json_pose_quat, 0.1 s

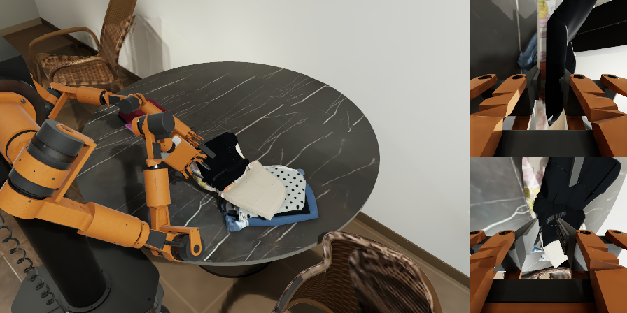R 445 -236 170, 54 -4 -84, 83 -8 54, 29. L 543 -154 121, 31 -83 -47, -2 -50 87, 17. Camera -84 -955 1053, 50 54 -68, 73 -68 0
{"right": {"position": [0.445, -0.236, 0.170], "rotation": [0.207, 0.708, 0.646, 0.195], "gripper": 0.029}, "left": {"position": [0.543, -0.154, 0.121], "rotation": [0.496, 0.854, 0.072, 0.140], "gripper": 0.017}}

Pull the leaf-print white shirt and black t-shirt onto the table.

{"right": {"position": [0.445, -0.235, 0.170], "rotation": [0.210, 0.719, 0.634, 0.192], "gripper": 0.031}, "left": {"position": [0.540, -0.143, 0.114], "rotation": [0.489, 0.858, 0.075, 0.140], "gripper": 0.000}}
